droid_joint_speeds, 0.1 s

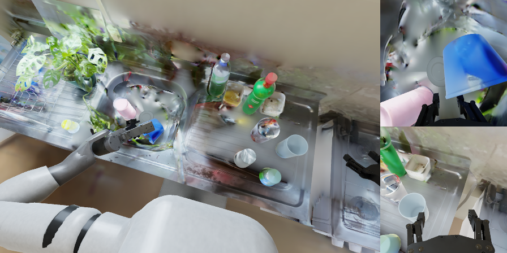R joints -25 42 57 -117 15 55 69, 365 -434 366, 76 32 -56, 39 -92 0, 72. L joints 41 69 -1 -121 -16 36 -5, 341 350 86, 59 -4 -81, -69 -55 -48, 30. Camera 141 38 923, 30 8 -95, 27 -96 0

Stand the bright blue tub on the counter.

[0.00, 0.00, 0.00, 0.00, 0.00, 0.00, 0.00, 0.00, -0.30, -0.06, 0.29, 0.12, 0.07, 0.00, -0.02, 0.59]
